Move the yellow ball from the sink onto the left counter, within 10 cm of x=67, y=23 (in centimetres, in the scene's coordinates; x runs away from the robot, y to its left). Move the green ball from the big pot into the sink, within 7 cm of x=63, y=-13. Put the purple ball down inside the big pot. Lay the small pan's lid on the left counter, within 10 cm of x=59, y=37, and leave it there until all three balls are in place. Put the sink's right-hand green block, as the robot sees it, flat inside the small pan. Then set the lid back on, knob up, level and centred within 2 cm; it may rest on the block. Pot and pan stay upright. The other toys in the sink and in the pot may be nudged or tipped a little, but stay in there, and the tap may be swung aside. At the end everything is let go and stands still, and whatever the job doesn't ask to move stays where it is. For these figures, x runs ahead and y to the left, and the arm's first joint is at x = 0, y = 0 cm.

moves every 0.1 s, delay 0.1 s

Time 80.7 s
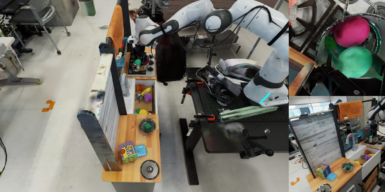C550 R493707505493600495561500421059e594598452

R499498499500500500460
R499498499500500500460
R499497499500500500460
R500488499500500499460
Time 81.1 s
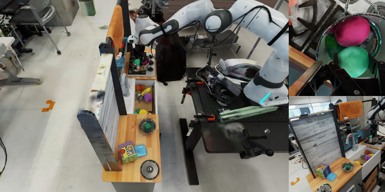C550 R493706506492600495561500421055e594597453

R501478500
R504459498
R507444496
R511450481499502499490
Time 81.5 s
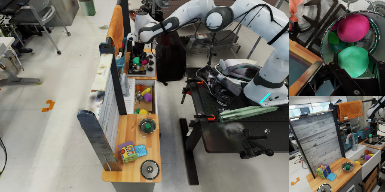C550 R491698506492600496561502421055e595590453

R515461466499503499490
R517476453499505498490
R516489460499503498490
R515500460499504498490
